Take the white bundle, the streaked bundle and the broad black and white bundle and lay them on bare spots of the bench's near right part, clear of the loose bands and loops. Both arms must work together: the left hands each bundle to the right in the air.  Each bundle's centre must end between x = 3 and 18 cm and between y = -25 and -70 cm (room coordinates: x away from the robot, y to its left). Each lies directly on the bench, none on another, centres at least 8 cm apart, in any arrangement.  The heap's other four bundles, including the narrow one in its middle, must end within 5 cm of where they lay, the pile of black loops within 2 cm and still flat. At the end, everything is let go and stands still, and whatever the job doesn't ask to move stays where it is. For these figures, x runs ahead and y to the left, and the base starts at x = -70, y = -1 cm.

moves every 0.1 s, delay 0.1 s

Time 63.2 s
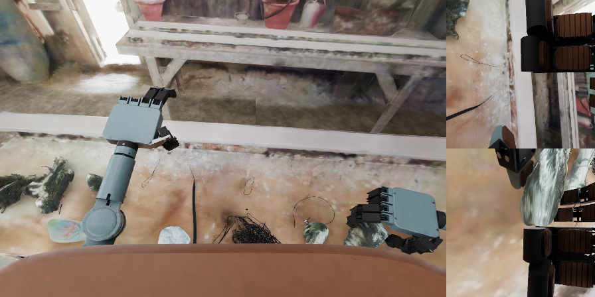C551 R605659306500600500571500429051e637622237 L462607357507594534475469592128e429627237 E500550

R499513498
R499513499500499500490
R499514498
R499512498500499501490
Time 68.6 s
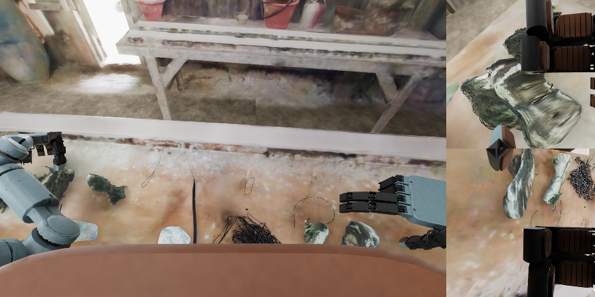C551 R604641304500600501573501432142e640620236 L349657361508584446416535542129e417614287 E500550

hold
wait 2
L500506500
L500512500
L500514500
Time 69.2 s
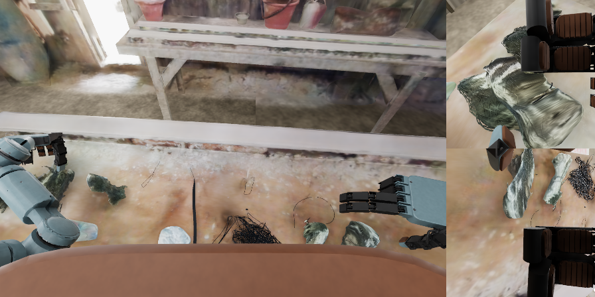C551 R604641304500600501573501432142e640620236 L349658362508584446416534542129e416615286 E500550

L500508500
L499503499500500500460
L499501500500500500460
L500500500500500500460
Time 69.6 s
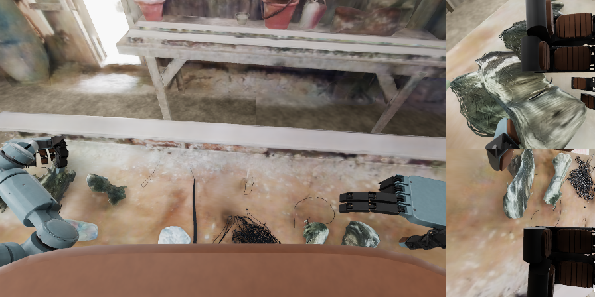C551 R604641304500600501573501432142e640620236 L349661361508584446416535542094e416616285 E500550

L500500500500500500460
L500501500500500500460
L500500500500500500460
L500500500500500500460
